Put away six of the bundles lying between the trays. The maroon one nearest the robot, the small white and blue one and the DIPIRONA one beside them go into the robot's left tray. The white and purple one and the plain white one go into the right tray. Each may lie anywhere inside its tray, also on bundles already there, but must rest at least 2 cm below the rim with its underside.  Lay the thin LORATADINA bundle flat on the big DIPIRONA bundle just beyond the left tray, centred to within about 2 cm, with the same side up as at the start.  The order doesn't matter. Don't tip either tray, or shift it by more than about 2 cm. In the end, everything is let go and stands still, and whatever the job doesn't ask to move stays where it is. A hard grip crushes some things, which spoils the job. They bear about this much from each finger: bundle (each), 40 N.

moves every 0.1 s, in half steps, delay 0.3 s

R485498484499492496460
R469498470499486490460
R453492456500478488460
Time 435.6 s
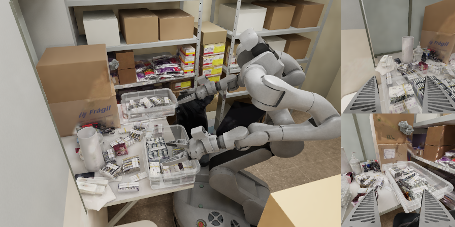C534 R510681571409539515516500599119e665628528 L489679440407536511512500599119e650625418

R444490448502474486484
R451488457501480490494
R446492462503480491500
R440502460502478488500
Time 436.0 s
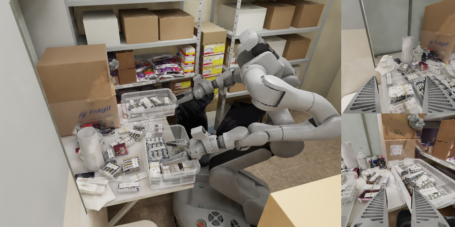C534 R504683564413549503502499600058e657642536 L489679440407536511512500599119e650625418

R440496466502480490500
R437496473505482491500
R435510471505480493500
R455506484505488491500e400506660
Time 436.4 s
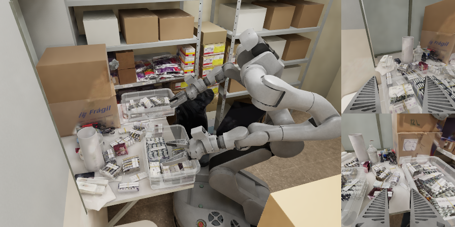C534 R495684556418556492490499600058e639661549 L489679440407536511512500599119e650625418

R460508490506490485500e385482679
R452516489509488480500e356466687
R433522488513484476500e323456680
R418524490514482474500e301446659
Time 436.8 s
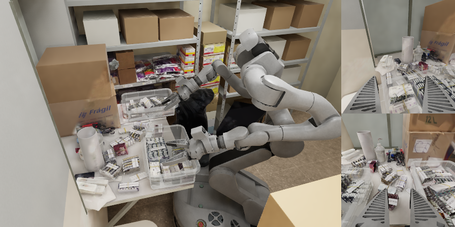C534 R485685550421559483479499598058e619669565 L489679440407536511512500599119e650625418

R430514506513488480500e343444628
R420510520516492484500e351440599
R414510517516494487500e363448559
R415506500511492490500
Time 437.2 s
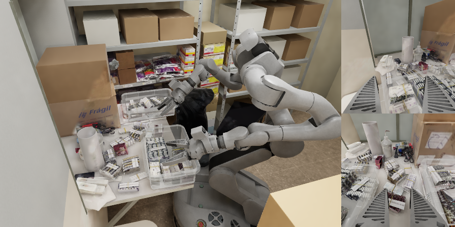C534 R478691541432569476468500595058e597665585 L489679440407536511512500599119e650625418

R441492501505496495500
R448498493505498493500e427464515
R443518482506496489500e414460507
R420506494509498491500
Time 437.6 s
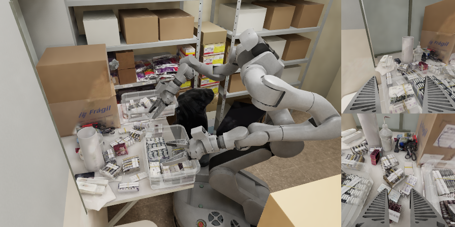C534 R466695542439576479463496593058e575658594 L489679440407536511512500599119e650625418

R445494496506498497500
R450498487505498495500e438466491
R445520482506500487500e420458481
R419506486506502489500
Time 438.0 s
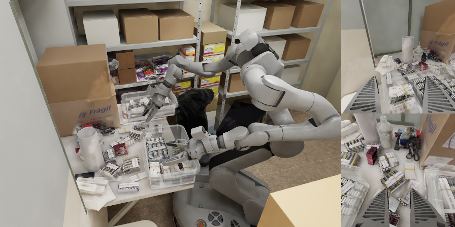C534 R456699538446582481460495592058e559652593 L489679440407536511512500599119e650625418

R444494490
R454502487505502493500
R446522488508502489500e430450464
R431518484508502489500e421436455
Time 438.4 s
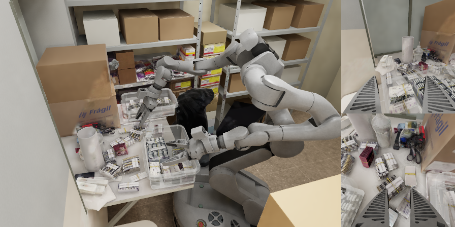C534 R445703535453587484459495591058e543645587 L489679440407536511512500599119e650625418

R415500498507506491500
R427502497505506491500
R449502495505504493500
R465500507505504493500e464446477
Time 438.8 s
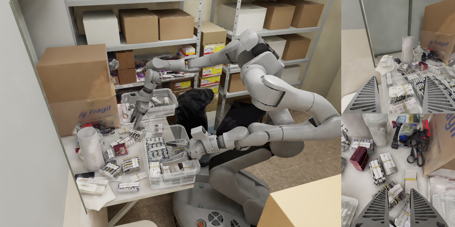C534 R436709533461591489460494591058e533638580 L489679440407536511512500599119e650625418

R474500516503502493500e473448492
R463482524502504500500
R473488520502504500500
R485496510
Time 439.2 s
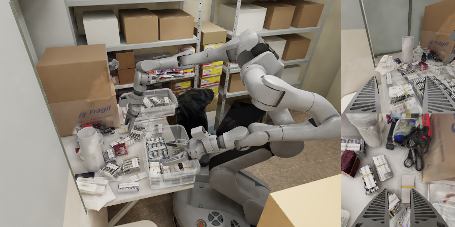C534 R428712534468594493462494592058e523628571 L489679440407536511512500599119e650625418

R489498510e493478505
R491502509502502500500e493478509
R482492513
R483492507498504502500
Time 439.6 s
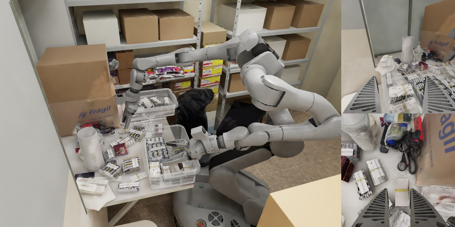C534 R425712537469595495463493593058e520623569 L489679440407536511512500599119e650625418

R489498510
R492502511
R493502509
R495500507e497486507
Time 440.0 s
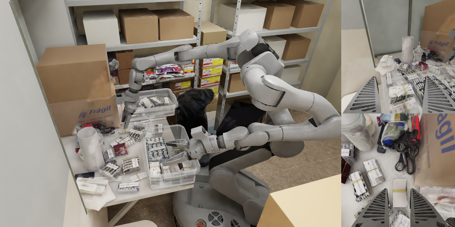C534 R423712538469595495465493593058e519620570 L489679440407536511512500599119e650625418

R496498503e497486507
R490490501
R494496501
hold
